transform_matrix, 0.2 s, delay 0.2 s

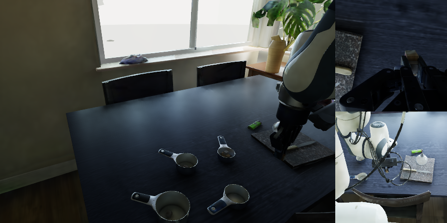R 469 -19 90, 0 2 -100, -12 99 2, 15. Camera 186 513 483, 79 -42 -45, -47 -88 0
matrix: -0.992 -0.123 -0.001 0.469 -0.123 0.992 0.018 -0.019 -0.001 0.018 -1.000 0.090; gripper: 0.015

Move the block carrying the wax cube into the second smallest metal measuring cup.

matrix: -0.979 -0.204 0.002 0.458 -0.204 0.979 -0.001 0.058 -0.001 -0.001 -1.000 0.099; gripper: 0.000
